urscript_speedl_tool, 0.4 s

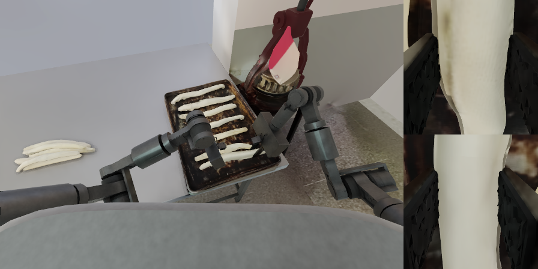R 229 686 403, -22 97 -5, -21 0 98, 28. L 63 694 375, 27 96 9, 31 0 -95, 32. Base. Camera 808, -1 81 59, 100 1 0

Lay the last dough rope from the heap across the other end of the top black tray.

speedl(in_tool([-0.023, -0.015, 0.031, 0.02, -0.02, -0.11]), a=5) # right
rq_move(186) # right
speedl(in_tool([0.001, 0.036, 0.039, 0.03, 0.01, -0.11]), a=5) # left
rq_move(173) # left
set_base([0.000, 0.000, -0.002])
